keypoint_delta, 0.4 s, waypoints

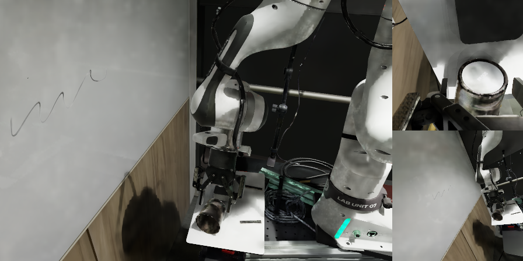R 52 591 520, -15 86 -49, 93 -5 -38, 77. Camera 683, 0 55 84, 100 0 0

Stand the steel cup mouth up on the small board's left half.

R475483440535533593543532589
